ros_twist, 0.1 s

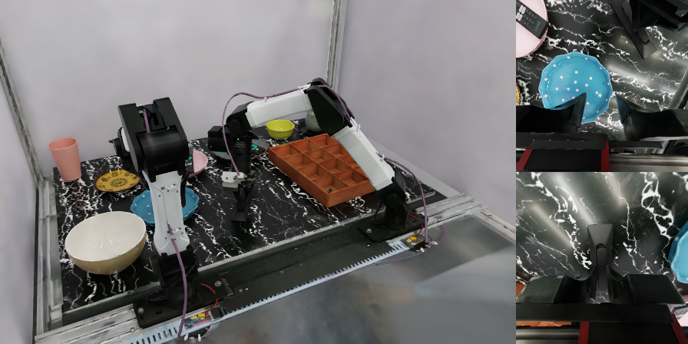R 274 37 33, -30 20 -94, 55 83 0, 17. L 298 226 82, 25 -66 -71, -93 -37 1, 61. Camera -633 421 705, 78 -37 -51, -44 -90 0

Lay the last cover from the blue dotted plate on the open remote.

right_twist: {linear: {x: -0.001, y: -0.009, z: 0.012}, angular: {x: 0.00, y: 0.00, z: 0.00}}
right_gripper: {position: 0.002}
left_twist: {linear: {x: 0.000, y: 0.000, z: 0.000}, angular: {x: 0.00, y: 0.00, z: 0.00}}
left_gripper: {position: 0.062}
